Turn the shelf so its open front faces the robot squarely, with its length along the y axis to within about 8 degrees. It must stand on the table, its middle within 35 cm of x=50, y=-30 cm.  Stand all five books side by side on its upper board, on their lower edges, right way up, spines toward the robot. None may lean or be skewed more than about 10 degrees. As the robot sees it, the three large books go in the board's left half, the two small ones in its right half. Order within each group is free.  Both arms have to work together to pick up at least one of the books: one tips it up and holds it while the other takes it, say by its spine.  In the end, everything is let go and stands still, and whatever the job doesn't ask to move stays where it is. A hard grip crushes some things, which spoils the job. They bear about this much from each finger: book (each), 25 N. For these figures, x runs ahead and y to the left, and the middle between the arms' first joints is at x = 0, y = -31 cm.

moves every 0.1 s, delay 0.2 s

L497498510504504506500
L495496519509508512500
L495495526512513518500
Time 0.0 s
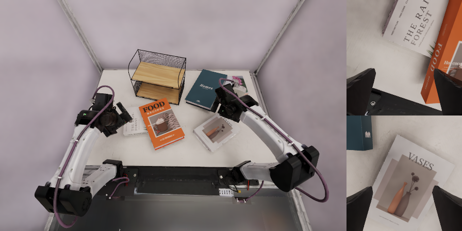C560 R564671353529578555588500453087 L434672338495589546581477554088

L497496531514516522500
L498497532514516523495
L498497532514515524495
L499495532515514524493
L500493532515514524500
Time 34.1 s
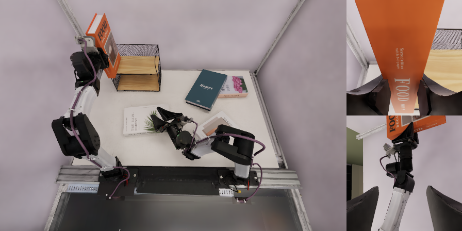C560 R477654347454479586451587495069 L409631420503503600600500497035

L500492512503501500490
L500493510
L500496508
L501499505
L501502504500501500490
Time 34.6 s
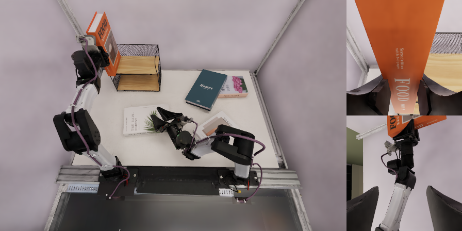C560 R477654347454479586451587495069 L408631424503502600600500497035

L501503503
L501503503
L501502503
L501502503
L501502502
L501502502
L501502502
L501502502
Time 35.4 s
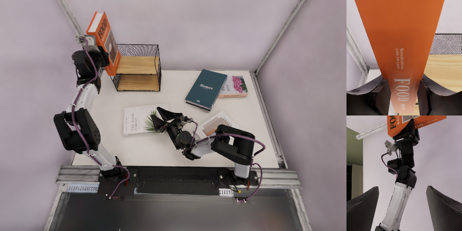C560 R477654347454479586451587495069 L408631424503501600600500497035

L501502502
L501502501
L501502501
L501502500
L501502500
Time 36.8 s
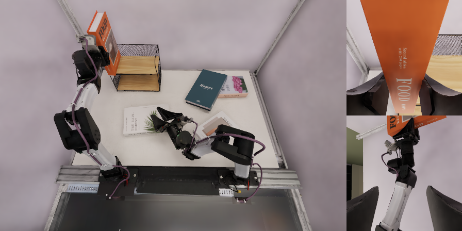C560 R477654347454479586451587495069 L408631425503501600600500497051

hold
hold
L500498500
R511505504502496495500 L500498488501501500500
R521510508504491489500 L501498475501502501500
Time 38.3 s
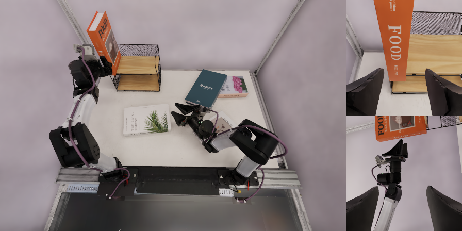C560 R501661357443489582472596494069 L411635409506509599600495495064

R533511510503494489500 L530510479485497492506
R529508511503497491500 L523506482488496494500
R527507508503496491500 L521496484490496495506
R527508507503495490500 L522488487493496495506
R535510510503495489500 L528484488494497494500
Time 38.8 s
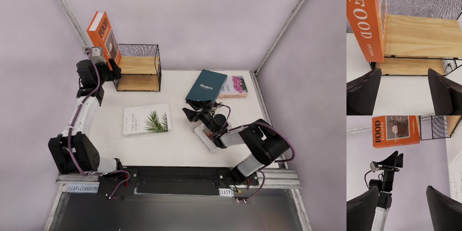C560 R515663363441493581480598494069 L423639403509523597599486494072

R531508510503497491500 L524484489496498495500
R528508507503496491500 L523486490496498495506
R527509507503495490500 L523487491495497495506
R534509510504495489500 L528486492495498495500
R532506511504497491500 L524487494496498495500
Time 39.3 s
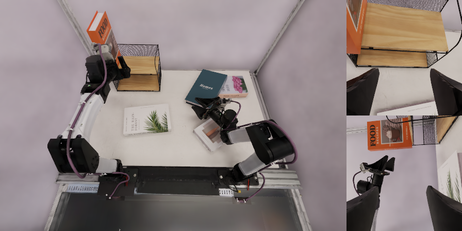C560 R527666368439497579489599495069 L435637400512531594598479494079

R529504512505496491500 L523494495494498495500
R528503514505495490500 L524500497492497495500
R535505519505496489500 L528502498490497495500
R531507518504498491500 L525502498491498496500
R530513515503498490500 L524500498492498496500
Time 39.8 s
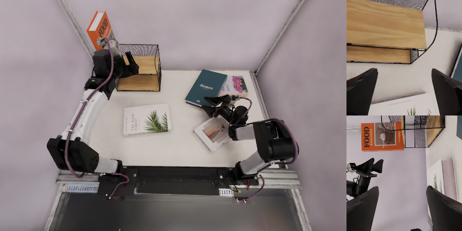C560 R541668371438501578498600497069 L447632398517535592596472493082

R531515514502498490500 L524498498493498496500
R539514518504500489500 L529496499493499496500
R535510518504501490500 L525497498494499497500
R532516515504500489500 L526498498494499497500
R531520513504499488500 L525499498493499497500
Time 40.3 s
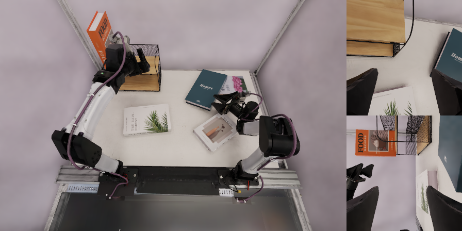C560 R555671377440505580507600500069 L462631398523541588594466492082

R536524515505500487500 L528497500493499496500
R533522514504501489500 L525497500494499497500
R520523512502500492500 L522499499495499497500
R508523510501499494500 L517499499496498498500
R503523511500499496500 L514498500497498498500
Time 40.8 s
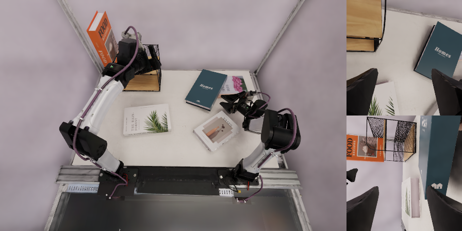C560 R568678381442509581518598502069 L475629397529546584591460491082

R503521511500500497500 L512497501498499499500
R502515511501500497500 L509497501
R503510511503501496500 L506498502499498500500
R503507511504501496500 L505498502499498500500
R503507512504501496500 L505498502
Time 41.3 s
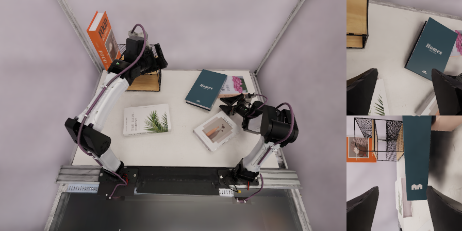C560 R568687382441514580519598497069 L482628397532548582590457490082

R503508512503502497500 L504498502499498500500
R503509513503502497500 L505498502
R502506511503502497500 L501498502
R502503511504501497500 L499499502
R502500510504501497500 L496500502
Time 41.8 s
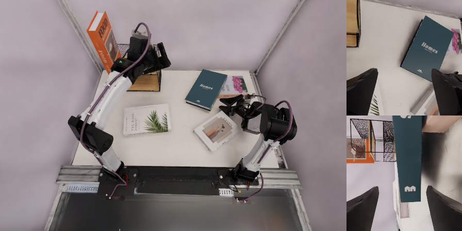C560 R569690383442515580519598495069 L486628397533549581589455490082

R501499510504501497500 L495499502
R501500509504501497500 L496499503
R501500509504501497500 L496499502
R501500508503501497500 L496499502
R501501505502501498500 L497500502
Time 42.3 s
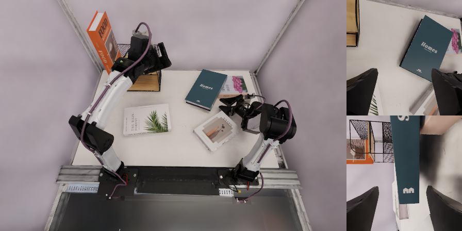C560 R569690384442515580520598496069 L486628397533549581589455491082

R501500502
hold
hold
hold
hold
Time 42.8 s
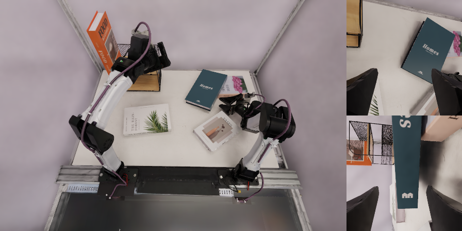C560 R569690385443514581522597499069 L485627397531549582589456493082

R495505512499502500500
R489509524499504500500
R484510530499503500500
R481508529498502501500
R484502524499501501500
R485499520500499501500
R490500512499499502493
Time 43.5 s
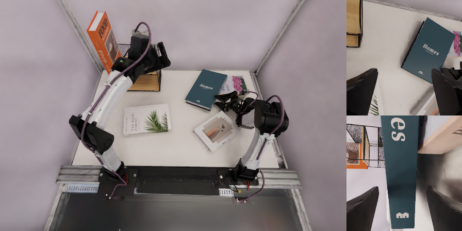C560 R563693393444515581524597499069 L485628397531549582589456493082

R495503505497500502493
R499504501496501502486
R501503500496501502486
R500503500496501502486
R500502499496501502486
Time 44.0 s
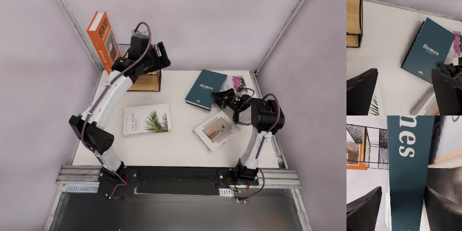C560 R560693398443513581525597502057 L485628397531549582589456493082

R500502499497500502486
R499500499498500502486
R499499499499500501486
R499499499499500501486
R500500499500500501486
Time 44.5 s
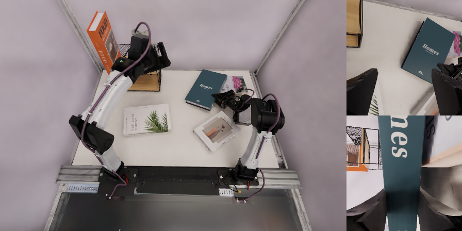C560 R560694398444515581524597499036 L485628397531549582589456493082

R500500499500500500486
R500500499500500500493
R500500499500500500493
R502495500498501499493
R504491501496503497490
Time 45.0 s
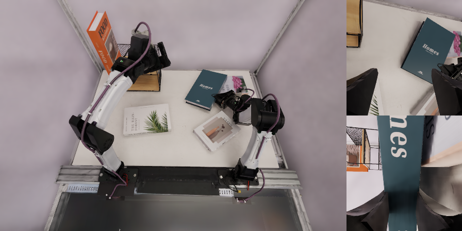C560 R560694398443515581523597499032 L485628397531549582589456493082

R499477504500505491490
R494465507505508485490
R488458510513509480490
R486454511520509477490
R487461511522510475490
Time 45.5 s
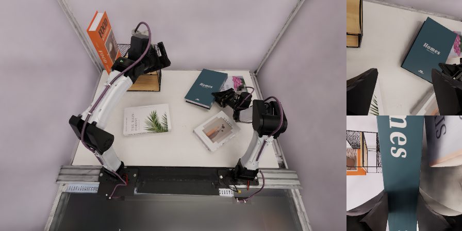C560 R559689398447520583529596495034 L485628397531549582589456493082

R489468510523512475490
R490472509522513474490
R490473507522514473490
R489469507522514472490
R488466507523514471490
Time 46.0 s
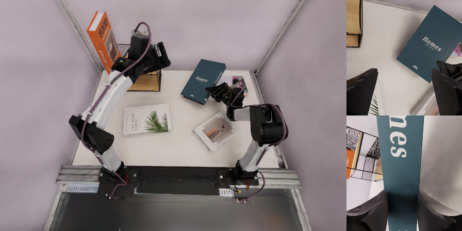C560 R549680401458516589553585509034 L485628397531549582589456493082

R486466508522514470490
R485467508521514470490
R484467510521514469490
R485468512521514469490
R486469512520515469490
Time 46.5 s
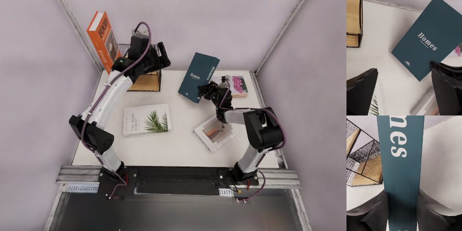C560 R537674401469510595576562518034 L485628397531549582589456493082

R487470512520515470490
R486472512519515471490
R486474511518515472490
R486472510518515473490
R485469508519515474490
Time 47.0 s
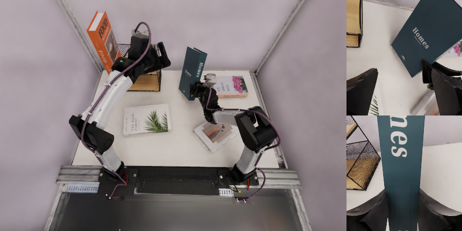C560 R526670403480503598594528518034 L485628397531549582589456493082

R484467507519514475490
R483468506519514475490
R481469505519513476490
R479470505518513477490
R479471503517512479490
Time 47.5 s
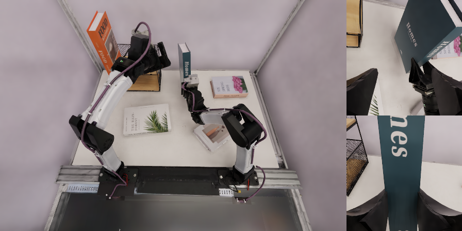C560 R516667404489493599599493511034 L485628397531549582589456493082

R481472503515511482490
R486473502514510486490
R490476502512508489490
R493479502510507491490
R494482501508505493490
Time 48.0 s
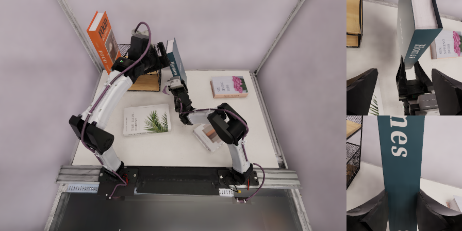C560 R505664405494483598595468500033 L485628397531549582589456493082

R494483501507504495490
R493484500507503496490
R493485501507503496490
R492486501507502496490
R494487501506502497490
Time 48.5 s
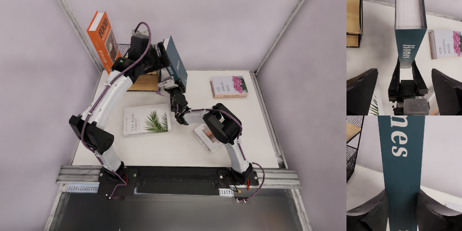C560 R502662406496479598591458495034 L485628397531549582589456493082

R497487500505502499490
R499486500505501501490
R500486500505501502490
R500486500505501502490
R500486500505501502490
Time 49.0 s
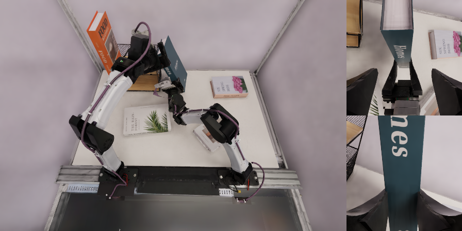C560 R500662406496478597589454494034 L485628397531549582589456493082

R500488500504501502490
R500493500503500501490
R500498500
hold
R499503501
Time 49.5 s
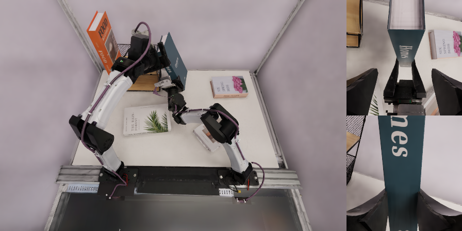C560 R500658406497473596590456491034 L485628397531549582589456493082

R499503501
R499502501
hold
hold
hold
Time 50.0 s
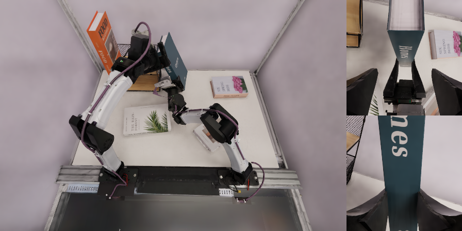C560 R500658406497473596589456490034 L485628397531549582589456493082

L506502513502502500500
L512503527504504500500
L511503526504504500500
L511509528503502500500
L507510526
L506507527502499499500
L505510528
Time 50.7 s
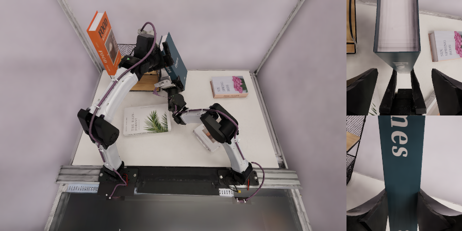C560 R500658406497473596589456491034 L489632404533549581590457490082

L501507519501499499493
L498502512501499499493
L497494506502499498486
L497490504503499498486
L496493504502499498486
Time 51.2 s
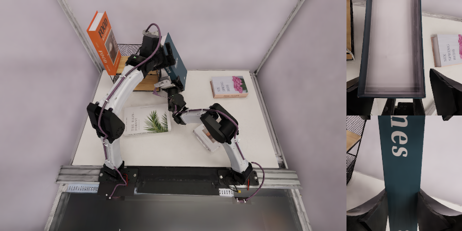C560 R500659406496474596589455491034 L492637411532550580590458490075

L496494503502499499486
L497494503502499499486
L498495502501500499486
L499495501501500499486
L500496500501500499486
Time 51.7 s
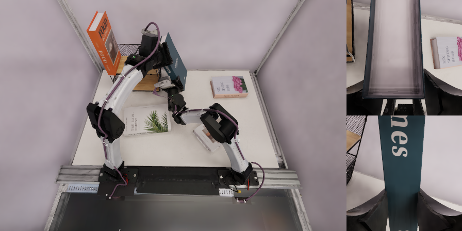C560 R500659406496474596589455491034 L491636412532549581590457491050

L502496499501501499486
L503497499501501499486
L503497499501501499486
L503497499500501499486
L502497499500501499486
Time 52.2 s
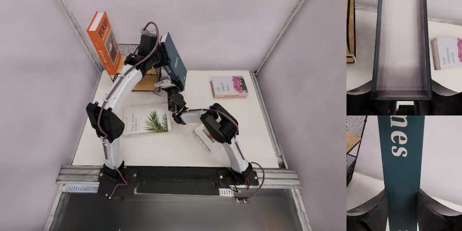C560 R500658406496473596590456491034 L490636412532549581590457491036

L502497499501501499493
L502498499500500500493
R501501499500500500535 L502498499500500500493
R501501499500500500535 L502498499
R501501499499500500530
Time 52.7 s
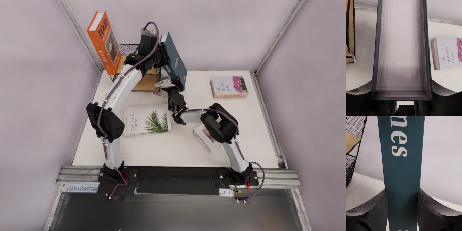C560 R500658406497473596590456491037 L491635412532549581590457491036

R501502499 L498503500
L498504500
L498504500
R501502500 L498504500
R505502489501502501500 L499504500
R508502478502504502500 L499504500
R509504469502504502500 L499503500
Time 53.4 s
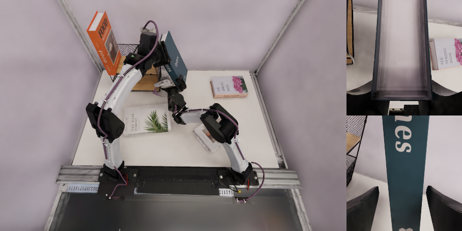C560 R500658406496473596589456491069 L491634412533548582589456490036

R506499463503504504500 L499503500
R502495463502501504500 L492490495502502500490
R501493465502500504500 L485477491504503500490
R502491474502500503500 L485474489504504500490
R503489485502501504500 L478463484506504500490
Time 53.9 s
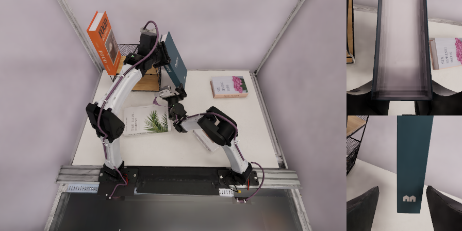C560 R500666395495476597588453492069 L491634412533548581589456490036

R504489493502502504500 L473452479508503499490
R505488496502502504500 L469442476510503498490
R505488496502502503500 L476449479510503498490
R505489496502502503500 L476452477509503499490
R505489496502502503500 L476457476508503500490
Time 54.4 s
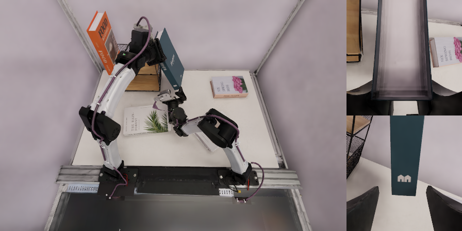C560 R499666391494475597588453493069 L484627408534546582589456488035

R504489497502502503500 L473458473508503500490
R502492498 L476463477507503500490
R500497498 L474460474508503501490
L474462471508503502490
R498502500 L471463467507504503490
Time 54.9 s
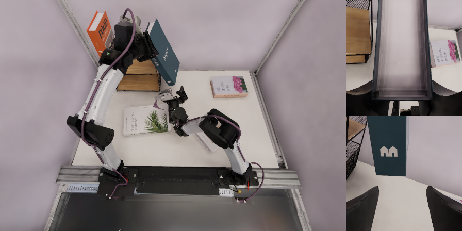C560 R501663390497473596589456491069 L476615403535540585589456484035

R499502501 L476468472507503502490
R499502501 L474469469507503503490
R499502501 L473471467507503504490
R499502501 L469474463505503506490
R499502501 L474480470504503505490
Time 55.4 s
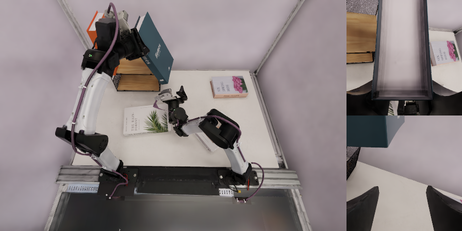C560 R501663390497473596589456490069 L467606395534536587589459482035

R499502501 L472485469503502507490
R499502501 L471489469502502509490
R499502501 L464490465502501511490
R499502501 L470489469502501509490
R499502501 L468490470502501510490
